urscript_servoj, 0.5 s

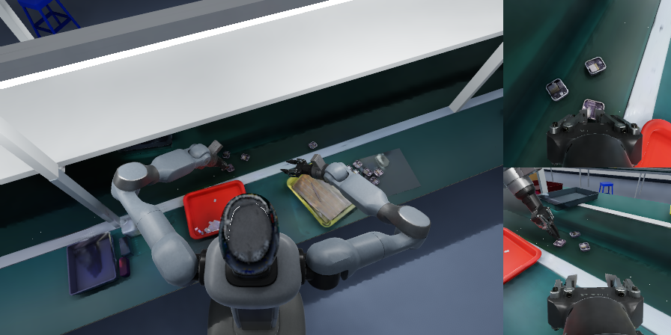R joints 0 24 -52 96 61 -12 -22, 549 -157 121, 47 67 -57, 82 -58 0, 53. L joints -34 -51 94 -81 -91 31 7, 601 135 37, 31 -33 -89, -72 -69 1, 15. Camera -168 -18 1362, 50 2 -87, 0 -100 -2
servoj([-0.0013, 0.4240, -0.9146, 1.6740, 1.0725, -0.2066, -0.3784]) # right
rq_move(124) # right
servoj([-0.5914, -0.8940, 1.6472, -1.4101, -1.5947, 0.5392, 0.1185]) # left
rq_move(219) # left

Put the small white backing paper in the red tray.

rq_move(122) # right
servoj([-0.6404, -0.9488, 1.7619, -1.2886, -1.3929, 0.4029, 0.4375]) # left
rq_move(220) # left
